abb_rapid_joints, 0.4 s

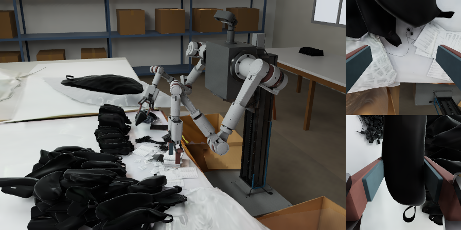R joints 102 -51 -87 -120 56 90 -57, 412 -351 126, 50 32 -81, 86 -26 43, 46. L joints -120 -88 102 -115 -13 142 -19, 472 397 177, 2 -1 -100, -1 -100 1, 78. Camera 946 1676 884, -32 -88 -34, -94 34 0
T_ROB_R: MoveAbsJ [102.2,-50.6,-87.0,-119.7,55.9,90.2,-57.1], vmax, fine, tool0;
T_ROB_R: g_MoveTo 45.5;
T_ROB_L: MoveAbsJ [-120.1,-87.9,101.7,-115.2,-13.4,142.2,-19.4], vmax, fine, tool0;
T_ROB_L: g_MoveTo 78.2;

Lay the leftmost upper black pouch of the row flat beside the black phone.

T_ROB_R: MoveAbsJ [92.0,-48.1,-85.3,-119.6,56.2,77.1,-67.2], vmax, fine, tool0;
T_ROB_R: g_MoveTo 32.0;
